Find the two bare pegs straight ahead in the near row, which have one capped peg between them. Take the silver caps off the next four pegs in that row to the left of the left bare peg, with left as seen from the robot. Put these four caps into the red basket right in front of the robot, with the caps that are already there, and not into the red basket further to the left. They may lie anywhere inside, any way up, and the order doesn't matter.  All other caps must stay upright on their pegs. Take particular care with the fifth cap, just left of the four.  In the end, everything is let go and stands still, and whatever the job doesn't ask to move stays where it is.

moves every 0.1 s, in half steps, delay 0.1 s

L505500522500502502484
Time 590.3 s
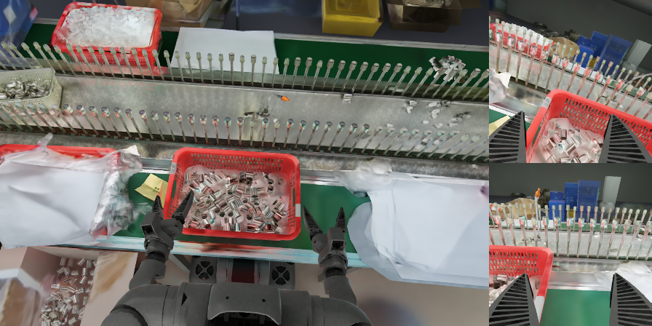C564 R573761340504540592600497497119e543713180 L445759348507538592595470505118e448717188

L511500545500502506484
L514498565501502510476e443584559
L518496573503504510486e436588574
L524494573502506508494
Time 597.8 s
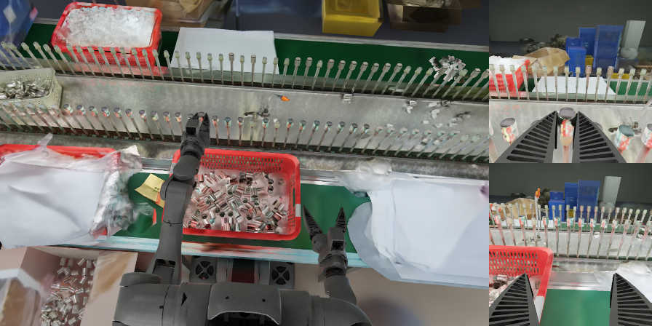C564 R573761340504540592600497497119e543713180 L463758426506537593600500494025e432753276

L496536426492502500500
L496540428490502503500
L498546430488502503500
L496546432488502501500
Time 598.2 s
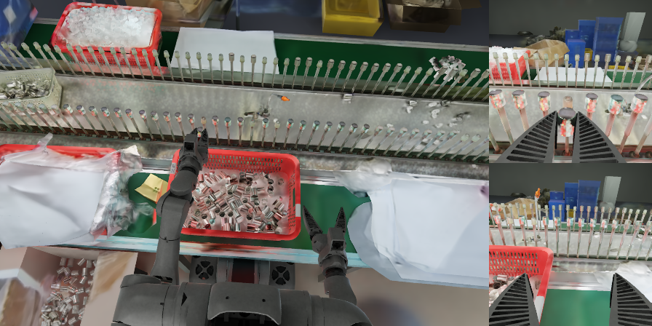C564 R573761340504540592600497497119e543713180 L462765413507543590600500492025e430755265

L497532458494502500500
L500536460492502500500
L501544452490502501500
L499554442488502501500
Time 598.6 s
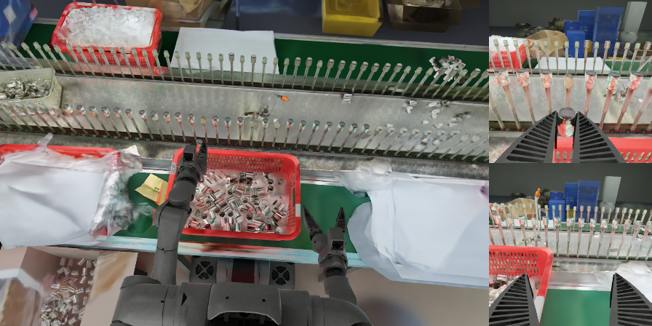C564 R573761340504540592600497497119e543713180 L461772403507548587600500492025e429755258

L500538462492502500500
L500544470490502501500
L502558466488502503500
L500572460484504503500e483494479
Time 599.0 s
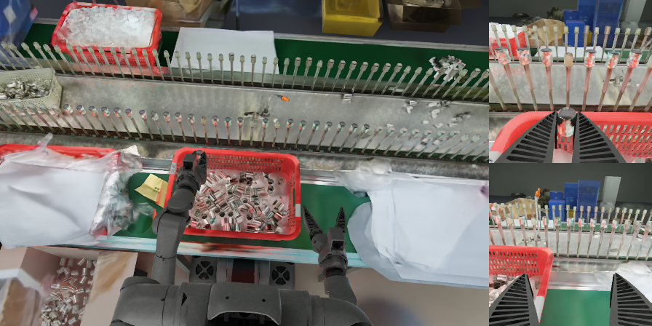C564 R573761340504540592600497497119e543713180 L461780396508554584600500491025e428755253

L500550474490502501500e483494489
L495552482490500503500
L497566484488500503500
L499576480486502501500
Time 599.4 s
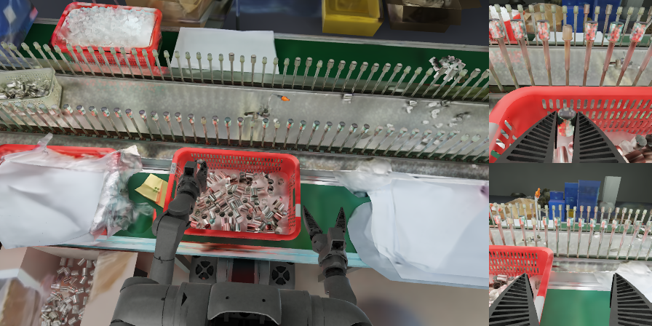C564 R573761340504540592600497497119e543713180 L461792392508561579600500490025e426754251

L499548488490502501500
L501548490490502501500
L501564488488502501500
L501564486488502501500
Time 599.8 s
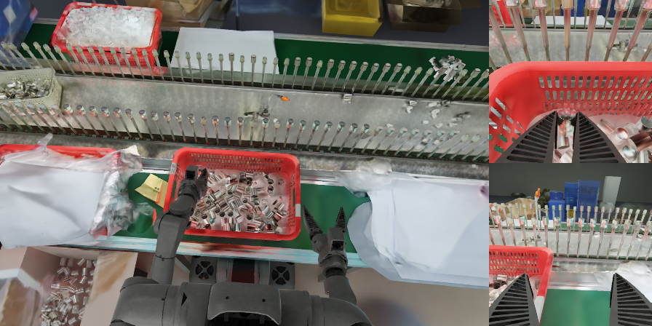C564 R573761340504540592600497497119e543713180 L460803389508567574599500490025e426754252

L503548490490502501500
L506540494492500500500
L506528496496500500514
L502516498498500500514e488496503
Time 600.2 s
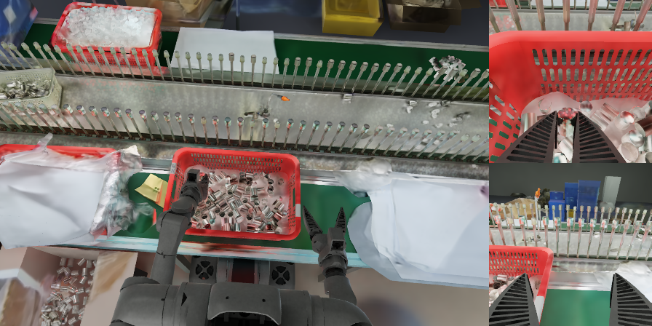C564 R573761340504540592600497497119e543713180 L461811387508571570599500489029e426754253

L498500502500500502510e486496505
L496492502
L511466511506502500500
L521444519512502497500
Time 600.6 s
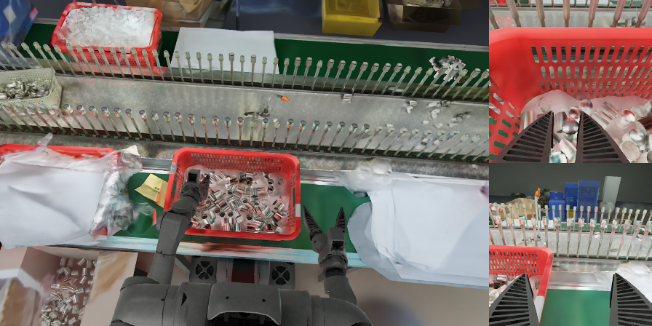C564 R573761340504540592600497497119e543713180 L461809388508570571599500489037e425754254

L530418528518502497500
L536400536522504497500
L535390544524502499500
L531390550524500499500
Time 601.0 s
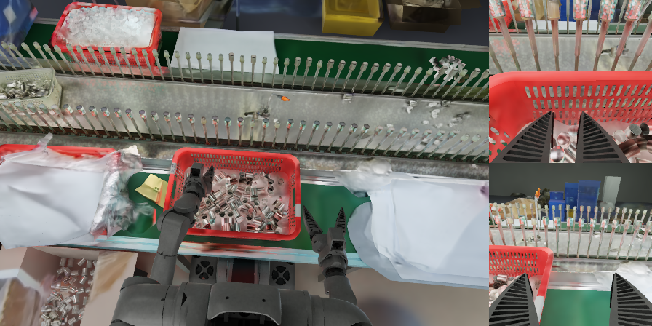C564 R573761340504540592600497497119e543713180 L468791394511560579599500487037e426754256

L526392559524498499500
L520394565524496499500
L516398573524492499500
L513402577524492499500
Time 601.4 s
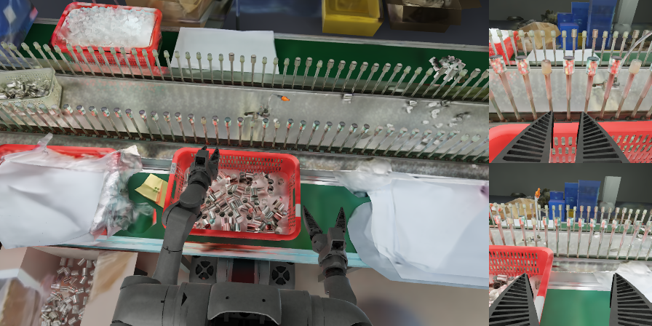C564 R573761340504540592600497497119e543713180 L473771407509547588599500489037e430755263

L508424566518492497500
L503440554514494499500
L504466530508496500500e504496528
L499488512
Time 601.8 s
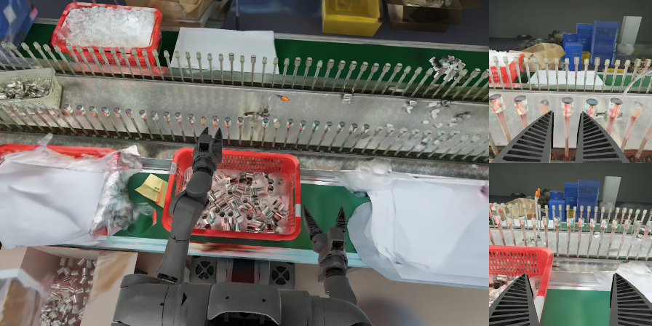C564 R573761340504540592600497497119e543713180 L474759417506538592600500494037e433755270

hold
hold
hold
hold
hold
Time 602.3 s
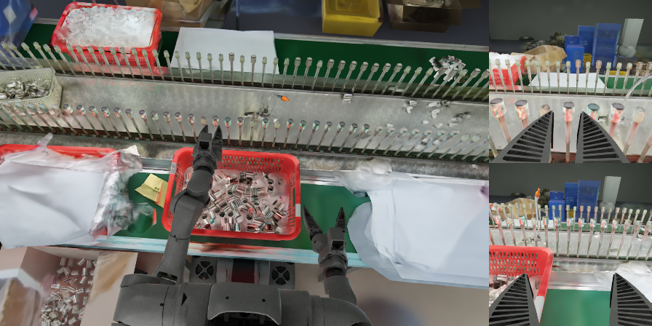C564 R573761340504540592600497497119e543713180 L474759417506538592600500494037e433755271

hold
hold
L501512514
L502526528
L505536544
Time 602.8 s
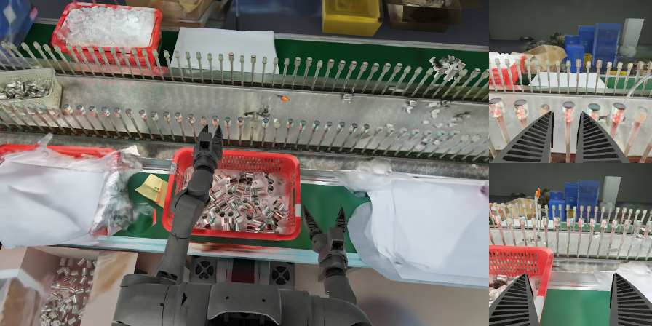C564 R573761340504540592600497497119e543713180 L474762420506538592600500494037e433754273

L503540556
L499530556
L499518552
L500508540
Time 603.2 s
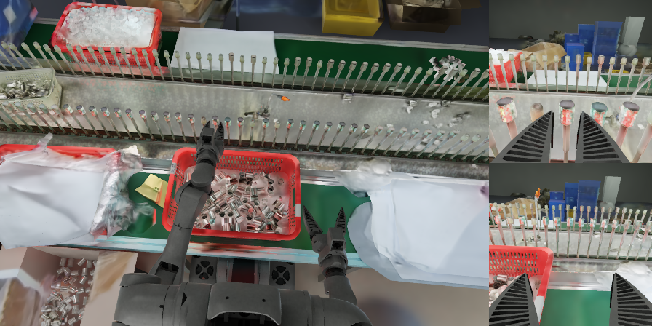C564 R573761340504540592600497497119e543713180 L475769430506538592600499494037e433753278

L500502530
L499498516500500502495
L500498506500500502495
L500500500500500500492
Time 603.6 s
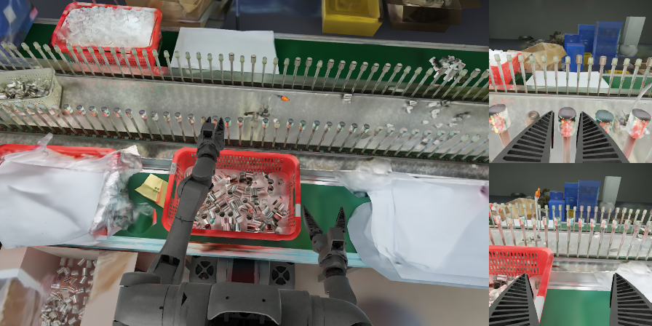C564 R573761340504540592600497497119e543713180 L475769434506538592600500494032e433752282

L498502498500500500492
L498502500500500500492
L498502500500500500492
L498500500500500502495
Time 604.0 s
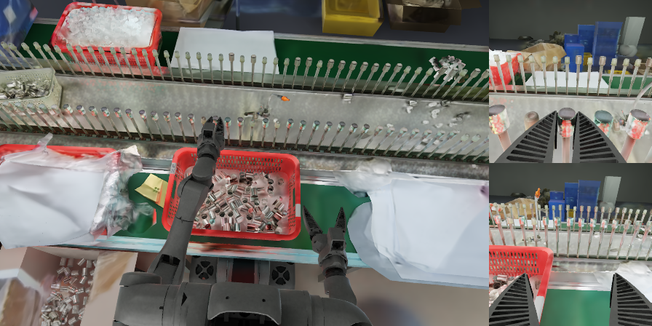C564 R573761340504540592600497497119e543713180 L476769434506538592600500494025e433752282

L498500498500500500495
L500498498500500500506
L500494500
L500488500
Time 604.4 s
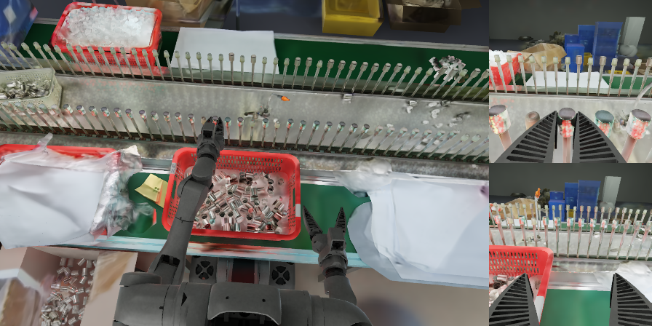C564 R573761340504540592600497497119e543713180 L475769434506538592600500494025e433752282

L500480500
L500468500
L500462500
L502456502
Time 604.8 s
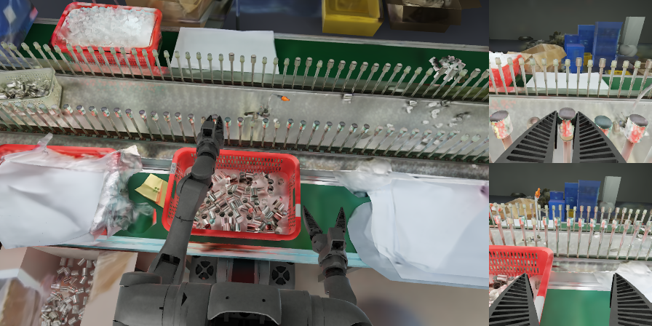C564 R573761340504540592600497497119e543713180 L475764433506538592600500494025e434752283

L502452502
L502466502
L502484502
L502496500
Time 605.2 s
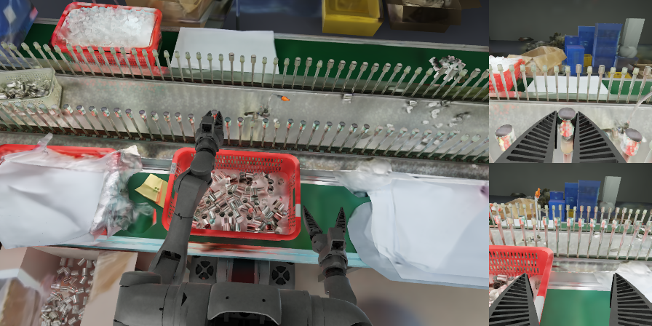C564 R573761340504540592600497497119e543713180 L475759434506538592600500494025e435751285

hold
hold
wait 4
L498502472
L497506444
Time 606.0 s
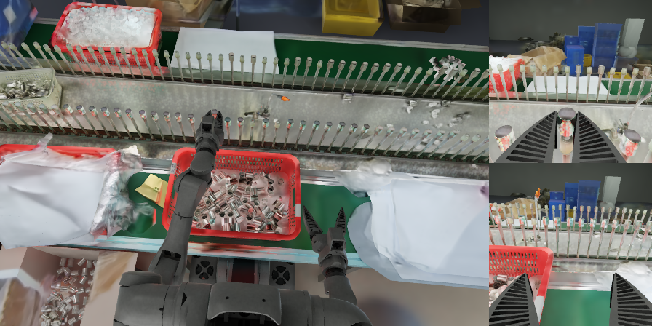C564 R573761340504540592600497497119e543713180 L475757432506537593600500494025e434752283

L496522428496502500500
L496534426492504502500
L494536428492504502500
L494540430492506500500
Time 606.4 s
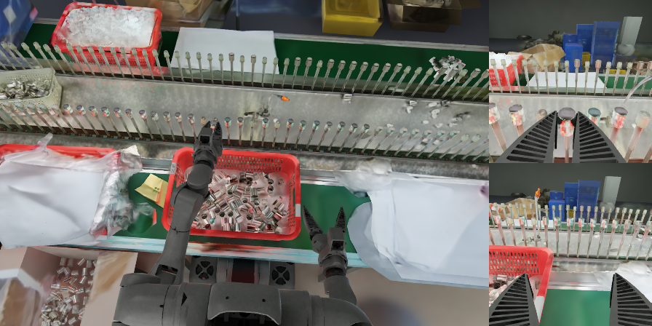C564 R573761340504540592600497497119e543713180 L474761418507540591600500492025e432754273

L494546432490508501500
L494548432488508503500
L497532456492504502500
L498536460492504500500
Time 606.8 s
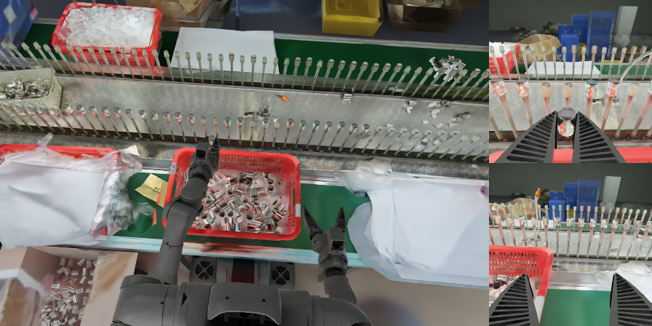C564 R573761340504540592600497497119e543713180 L473768407510545589599500488025e428755263

L497548452488506501500
L497558442486506503500
L500536464492504502500
L500544470492504502500e477494483
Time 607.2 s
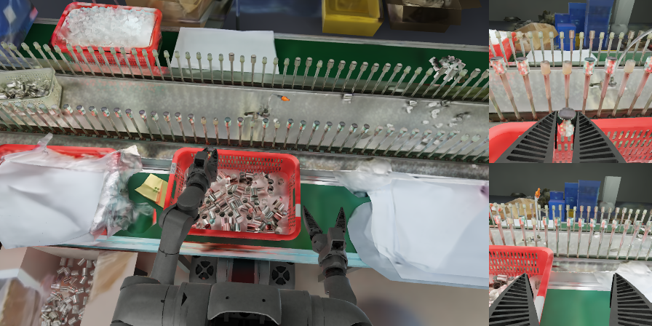C564 R573761340504540592600497497119e543713180 L472776399512551585599500485025e425754258

L498560468488506503500e473492484
L492572466486504503500
L497546478490504501500
L499550484490504501500
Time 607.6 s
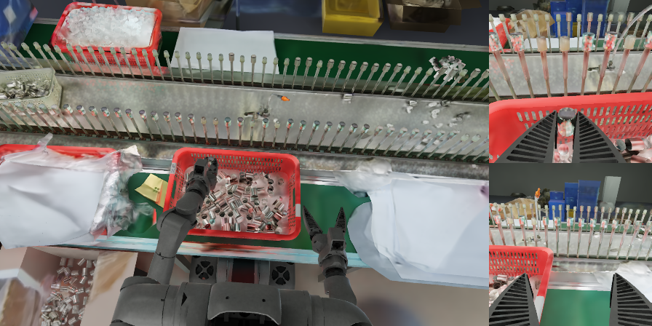C564 R573761340504540592600497497119e543713180 L472786393515557581598500482025e422753256

L499568484486504503500
L499578482484504503500
L501548490490502503500
L502550492490502503500
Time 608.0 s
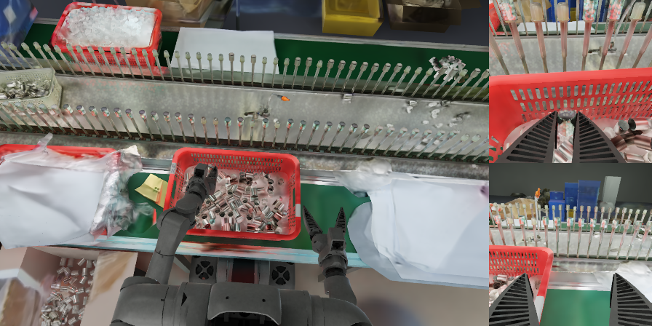C564 R573761340504540592600497497119e543713180 L471797391515564575598500481025e421753256

L501566490488502503500e485494515
L499564490488502503500e483494515
L494546496492502502500
L498538498494502502500
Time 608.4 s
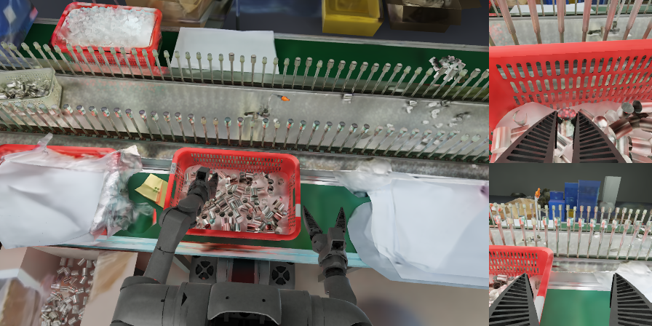C564 R573761340504540592600497497119e543713180 L471809389515570570598500480025e420752258

L502526498496502500514
L502512500500500500514
L500498502500500500510
L500494500
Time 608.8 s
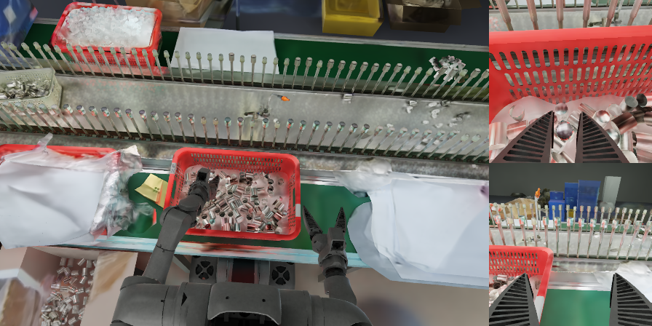C564 R573761340504540592600497497119e543713180 L471812388515571569598500479037e419752260

L508468508506500500500
L523444517512500497500e496498502
L534418524518500497500e502500504
L538400532522498497500
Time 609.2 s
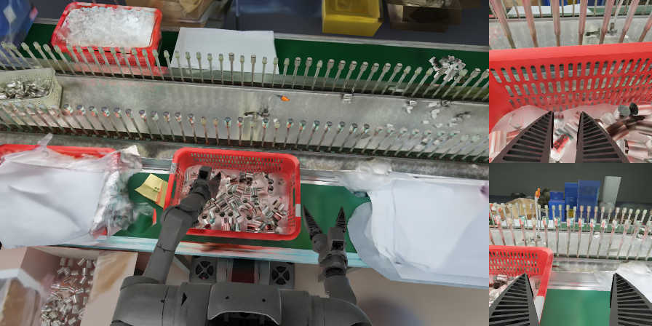C564 R573761340504540592600497497119e543713180 L475802391516566573598500479037e420752260

L538392538524496495500
L535390544524496495500
L529392552524492497500
L526394561524490497500
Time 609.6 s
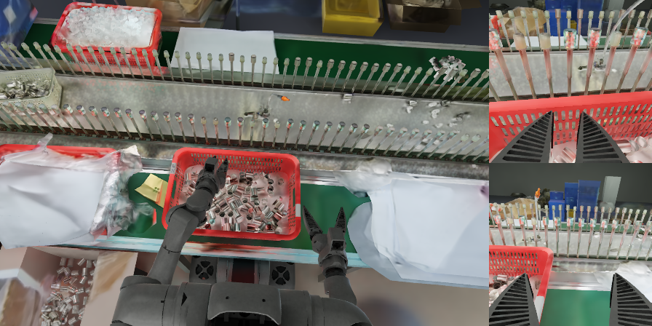C564 R573761340504540592600497497119e543713180 L483781399515554583598500482037e425754264

L522398569524488497500
L517400575522484497500
L512422563518486497500
L507438552514490497500e524496541
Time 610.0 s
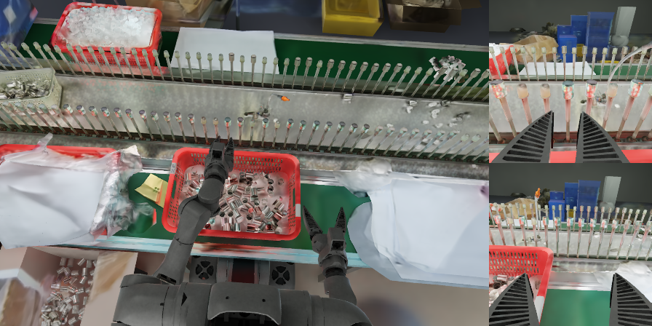C564 R573761340504540592600497497119e543713180 L487763412508541591600500491037e432754272

L502468528508494500500
L501486512
hold
hold
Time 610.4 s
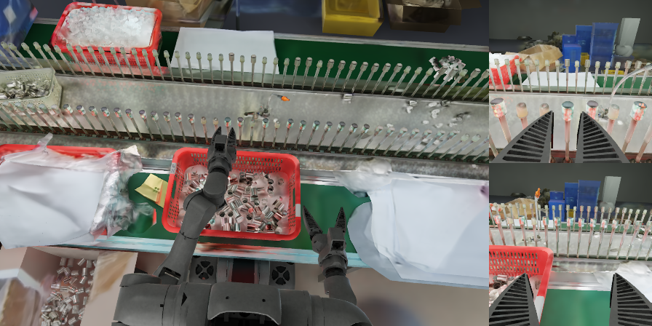C564 R573761340504540592600497497119e543713180 L487759415506538592600500493037e435754276

hold
L501514516
L502526530
L503536544
L501540556
L501532556
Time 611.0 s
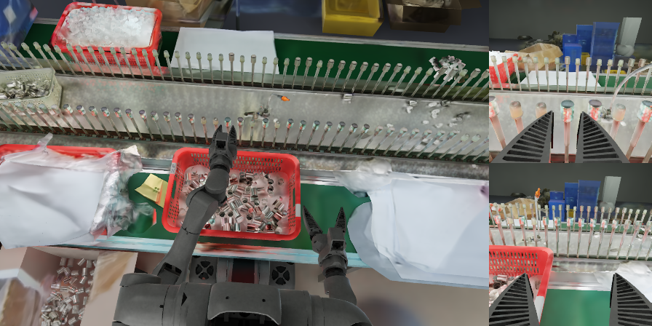C564 R573761340504540592600497497119e543713180 L488766423506538592600499494037e435753279

L501520552
L502510540
L504504528
L503500514500500500495
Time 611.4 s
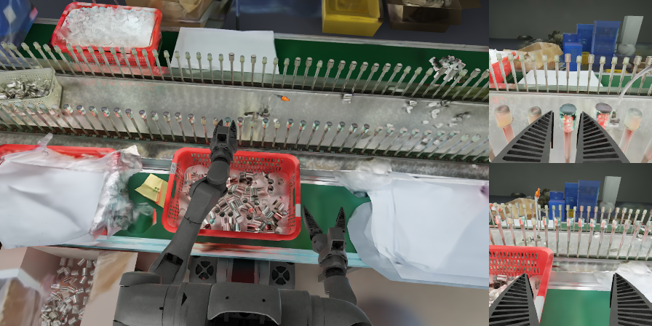C564 R573761340504540592600497497119e543713180 L488770431506538592600500494037e435751285

L502498506500500500495
L502500502500500500492
L500502500500500502492
L500502500500500502492
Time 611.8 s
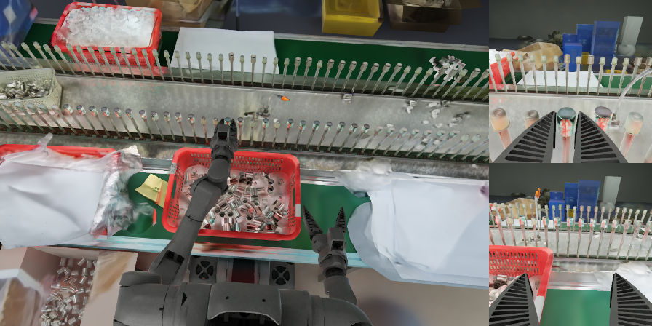C564 R573761340504540592600497497119e543713180 L488769432506538592600500494026e436751286

L498502500500500500492
L498502500500500500495
L500500500500500500495
L500498500500500500506
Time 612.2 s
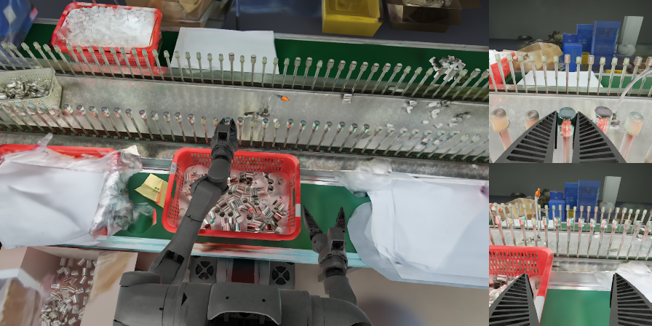C564 R573761340504540592600497497119e543713180 L488769432506538592600500494025e436751286

L500494500
L500486500
L500480500
L500470500
L500464500
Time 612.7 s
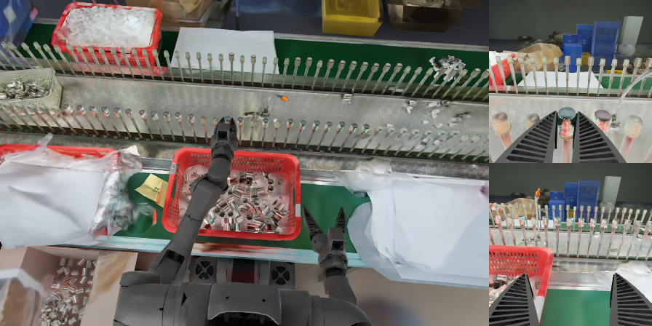C564 R573761340504540592600497497119e543713180 L488766432505538592600501494025e436751287

L502456500
L502452500
L506468500
L506488500
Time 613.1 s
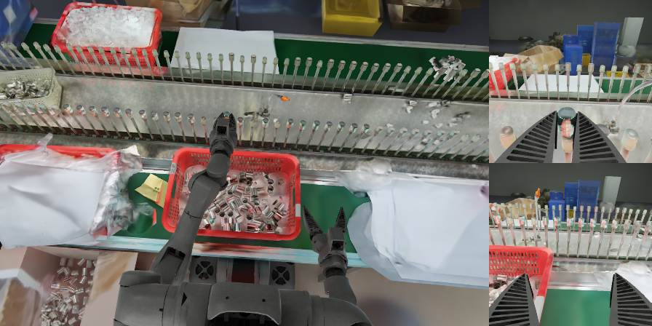C564 R573761340504540592600497497119e543713180 L488758432505538592600501494025e437750289

L504498498
L504500498
L504500498
L504500498
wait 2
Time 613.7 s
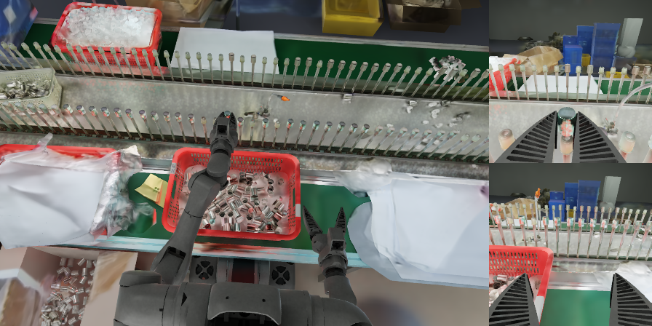C564 R573761340504540592600497497119e543713180 L488758432506538592600500494025e437750288

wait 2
L498502474
L495504448
L492520432496504500500
L490530428494506502500
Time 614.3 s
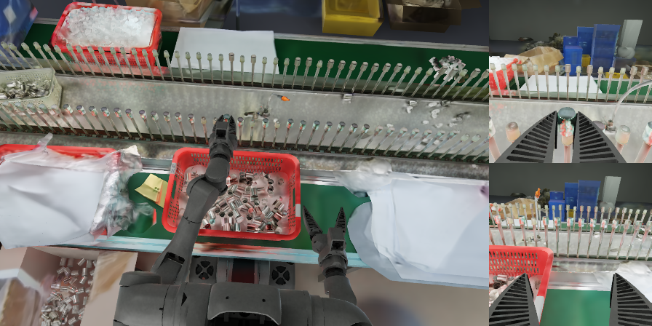C564 R573761340504540592600497497119e543713180 L487758424507538592600499493025e436752283

L484530433494504502500
L484538437492506500500
L482544437490508501500
L480544437490508503500
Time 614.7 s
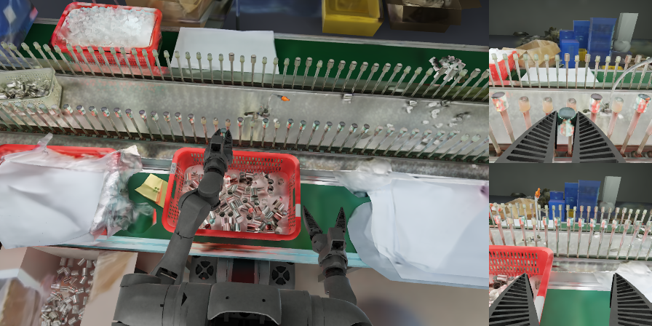C564 R573761340504540592600497497119e543713180 L484764412510543590599500489025e430754272

L482546439490508503500
L482550439488508503500
L482550441488508503500
L485552445488506503500
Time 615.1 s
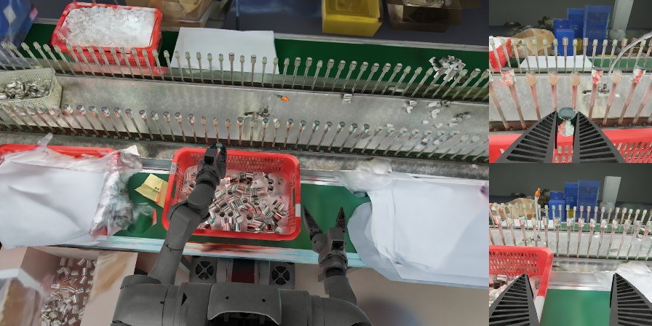C564 R573761340504540592600497497119e543713180 L480773400514549586599500485025e424754263

L487556445488506503500
L487556447488506503500
L487560451488506503500
L491564452488504503500
